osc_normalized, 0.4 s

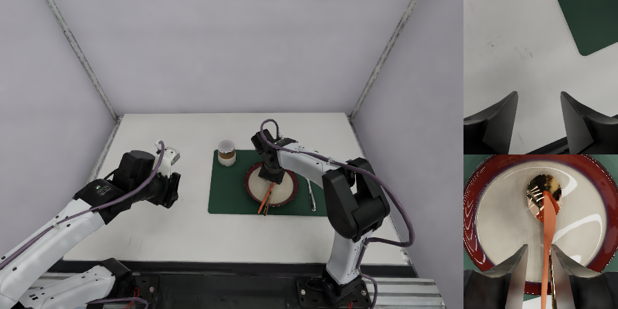R 356 -155 56, 42 -17 -89, -42 -91 -2, 30. L 244 179 162, 63 -29 -72, -42 -91 -1, 50. Camera -114 -34 796, 62 3 -78, 2 -100 -2

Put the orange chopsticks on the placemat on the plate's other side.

[-0.003, -0.002, -0.001, -0.008, -0.003, 0.005, 1.00, 0.000, 0.000, 0.000, 0.000, 0.000, 0.000, -0.16]
